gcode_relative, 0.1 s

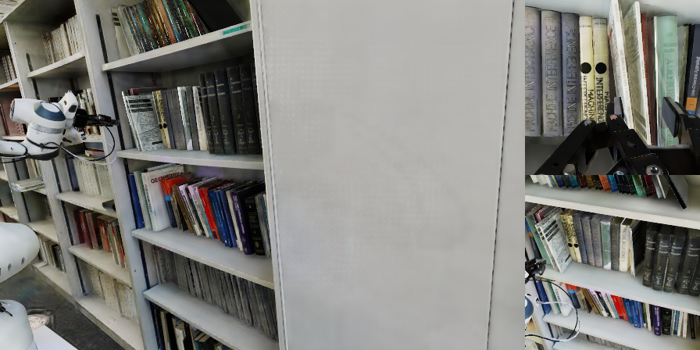R 602 458 576, 97 -2 -24, -1 99 -11, 44. Camera -129 -823 613, 78 58 -22, 58 -81 -9

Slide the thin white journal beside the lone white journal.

G91 G1 X0.0 Y0.0 Z0.0 A-0.2 B-0.1 C0.0 S44.0
